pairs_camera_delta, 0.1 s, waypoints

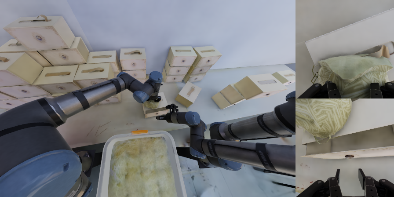R 99 165 720, -53 18 83, 85 8 52, 42. L 32 32 722, -4 49 87, 99 12 -2, 50. Camera 785, 4 -49 -87

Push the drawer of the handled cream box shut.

R: position x=-4 y=+3 z=+3 rotation rx=+0.1 ry=+0.0 rz=-0.2 grip=+1 | L: position x=+0 y=+0 z=+0 rotation rx=-0.2 ry=+0.2 rz=+0.5 grip=-39
